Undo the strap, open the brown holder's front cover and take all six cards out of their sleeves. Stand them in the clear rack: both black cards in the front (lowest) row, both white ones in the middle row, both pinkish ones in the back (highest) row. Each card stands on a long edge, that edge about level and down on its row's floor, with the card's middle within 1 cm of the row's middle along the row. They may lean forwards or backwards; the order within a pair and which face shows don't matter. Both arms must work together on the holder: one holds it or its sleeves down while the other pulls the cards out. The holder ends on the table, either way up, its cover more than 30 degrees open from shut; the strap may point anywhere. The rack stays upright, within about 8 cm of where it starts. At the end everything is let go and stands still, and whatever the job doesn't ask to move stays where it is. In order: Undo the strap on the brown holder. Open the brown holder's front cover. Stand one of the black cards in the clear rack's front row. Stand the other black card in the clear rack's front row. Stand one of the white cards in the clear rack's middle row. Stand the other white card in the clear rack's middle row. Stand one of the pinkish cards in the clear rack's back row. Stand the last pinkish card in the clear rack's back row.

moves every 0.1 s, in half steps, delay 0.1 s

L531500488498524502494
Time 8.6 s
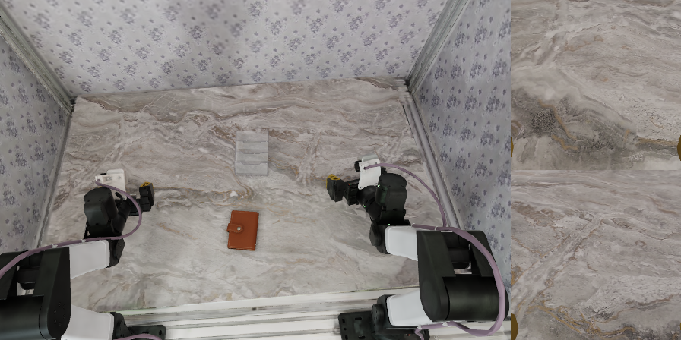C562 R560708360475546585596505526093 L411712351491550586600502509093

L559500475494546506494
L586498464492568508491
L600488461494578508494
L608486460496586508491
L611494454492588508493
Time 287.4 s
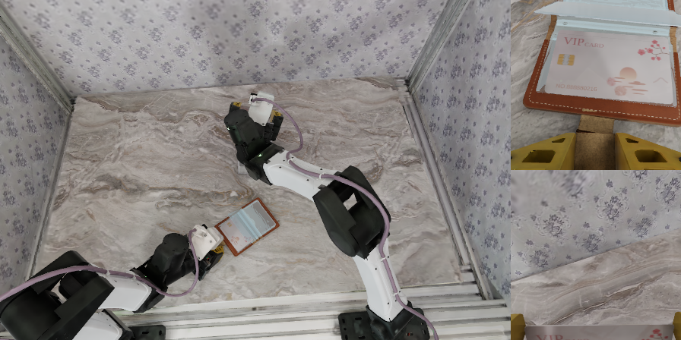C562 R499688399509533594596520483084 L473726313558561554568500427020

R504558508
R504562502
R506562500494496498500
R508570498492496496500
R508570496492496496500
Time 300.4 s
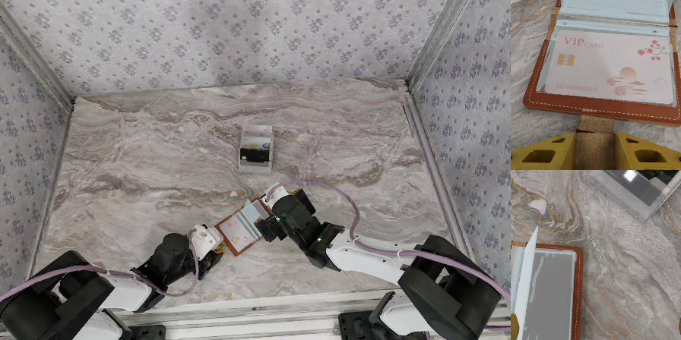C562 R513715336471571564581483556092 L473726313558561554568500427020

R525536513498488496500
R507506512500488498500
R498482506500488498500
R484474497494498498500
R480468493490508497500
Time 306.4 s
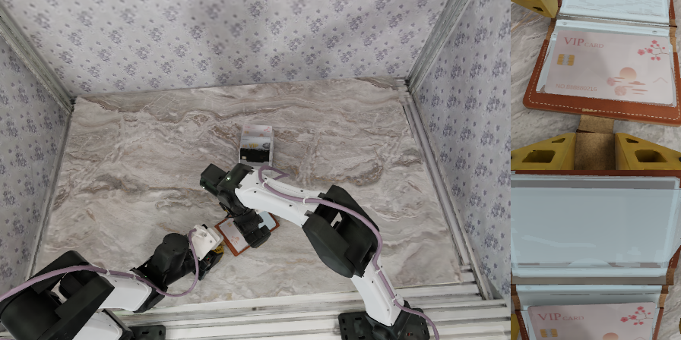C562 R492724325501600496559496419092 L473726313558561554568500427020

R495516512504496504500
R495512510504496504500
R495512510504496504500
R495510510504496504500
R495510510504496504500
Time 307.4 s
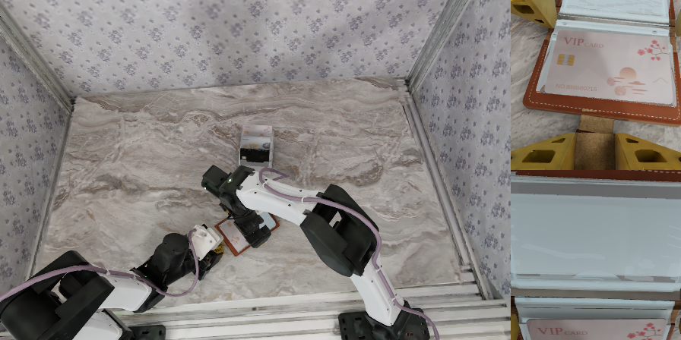C562 R491727327499600497560498420092 L473726313558561554568500427020

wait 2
R502502498
R502506498
R500508498
R498510500
R498508500
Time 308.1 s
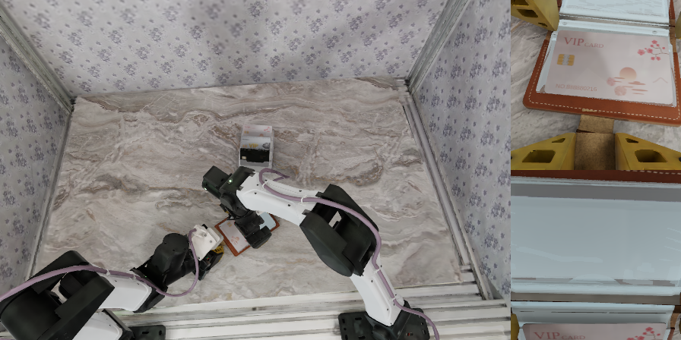C562 R492728326500600497560498420092 L473726313558561554568500427020

R498504500
hold
hold
hold
R498500500500502502494
R498500500500502502494
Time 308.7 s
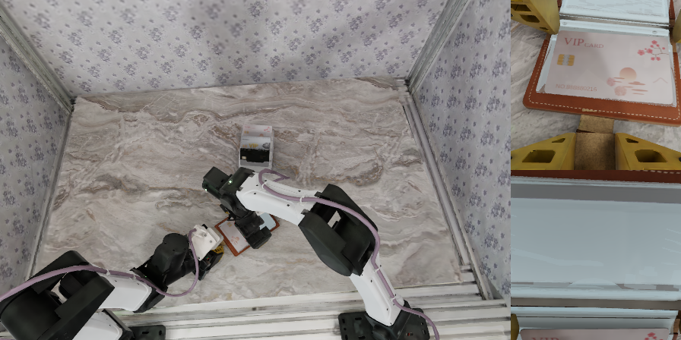C562 R492728326500600497560498420091 L473726313558561554568500427020

R498500500500502500488
R500498500500502500489
R500498500500500500492
R500498500500500500494
R500498500500500500494
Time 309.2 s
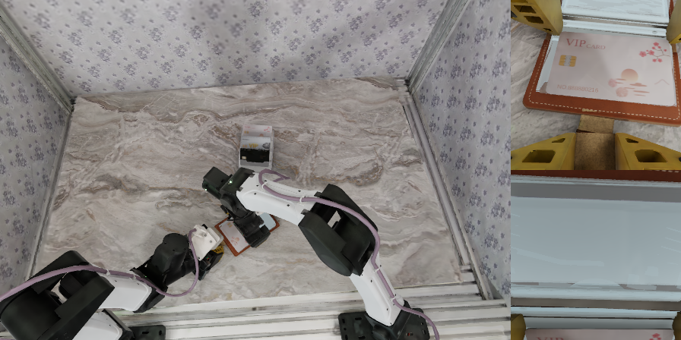C562 R491729326499600497560498420084 L473726313558561554568500427020

R500498500500500500504
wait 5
R504492500
R506486500498500502500
R512484507494500508500
R517480511489500513500
R525480515489500515500
R533478520489500517500
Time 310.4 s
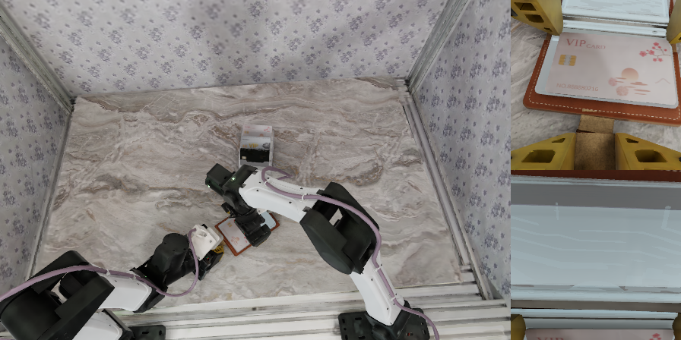C562 R491729327495600492561497421084 L473726313558561554568499427020

R541478526493500512500
R544478530498500508500
R541480528 L498504498
R537482522 L498504498
R539482524508498496500 L496506498
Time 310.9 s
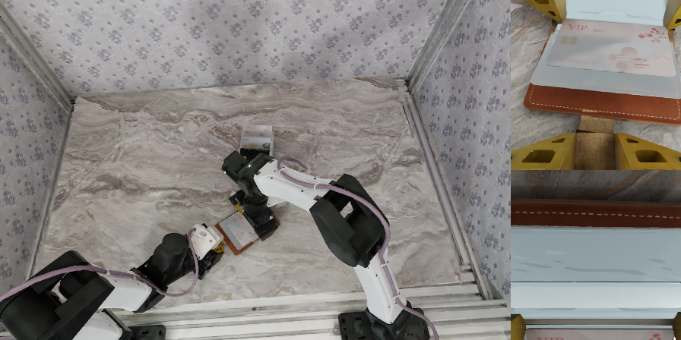C562 R495728329485597484559496420084 L474726314559560554568499427021

R545484526513498491500 L498506498
R546484530517498487500 L498506498
R548486531517500483500 L498506498
R545486526517500481500 L498506498
R541486522517500483500 L498506498
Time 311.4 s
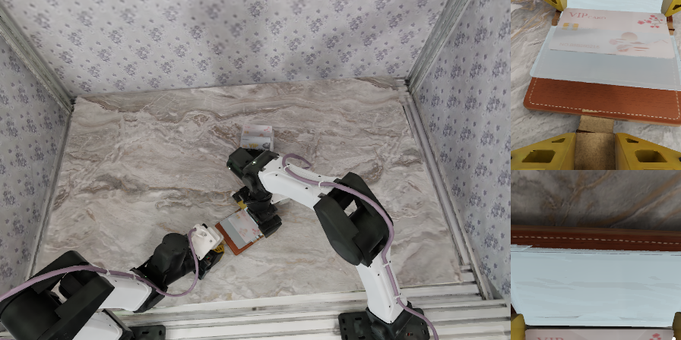C562 R498728332486598486560497420084 L473726314558560554568500427020

R533486516513500487500 L498504498
R529484514511500489500 L498504498
R527484511511500491500 L498504498
R527484511509500490500 L498504498
R527484511509500490500 L498504498
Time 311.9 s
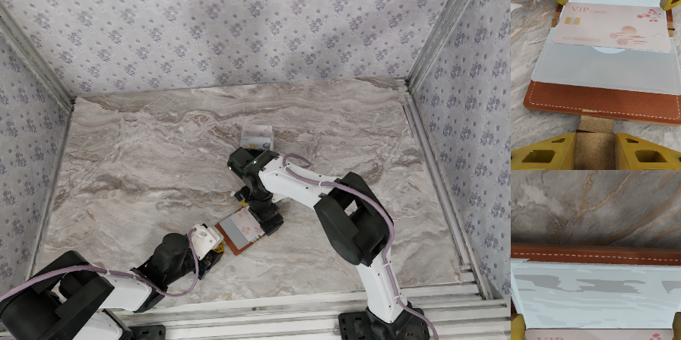C562 R499728333489599488560498420084 L473726314558561554568500427020

R522484509508500492500
R514484503504500496500
R502486498
R494490496
R494498496
